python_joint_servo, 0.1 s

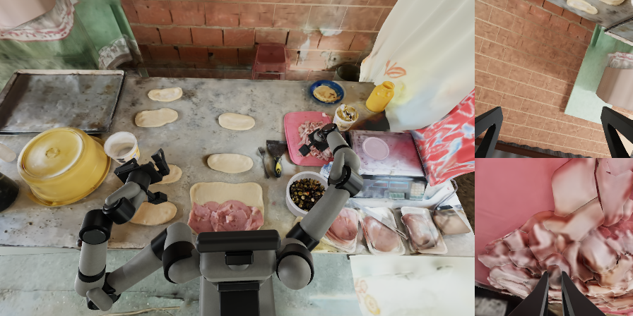R joints 55 157 44 -74 20 -21 -51, 543 -431 41, 14 -26 -95, 88 47 0, 11. L joints 34 67 127 -140 19 -48 -78, 275 255 445, 94 -1 -34, -11 94 -33, 89. Camera -133 16 1102, 51 -3 -86, -5 -100 1
right.servo_j([0.952, 2.733, 0.763, -1.289, 0.353, -0.360, -0.891])
right.gripper.move(0.011)
left.servo_j([0.591, 1.168, 2.215, -2.445, 0.327, -0.846, -1.363])
left.gripper.move(0.089)

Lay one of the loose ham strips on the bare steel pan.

right.servo_j([0.806, 2.624, 0.727, -1.417, 0.302, -0.367, -0.929])
right.gripper.move(0.009)
